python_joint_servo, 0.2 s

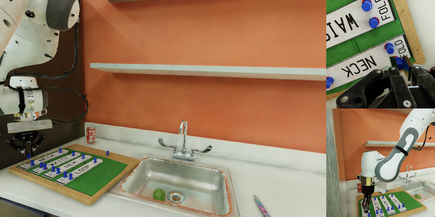R joints -4 27 45 -130 -34 150 3, 394 389 188, 5 9 -100, -89 46 0, 12. Camera -78 -368 532, 95 28 -16, 29 -96 5
arm.servo_j([-0.068, 0.466, 0.794, -2.269, -0.596, 2.626, 0.046])
arm.gripper.move(0.012)

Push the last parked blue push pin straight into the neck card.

arm.servo_j([-0.019, 0.507, 0.743, -2.251, -0.654, 2.681, 0.084])
arm.gripper.move(0.000)
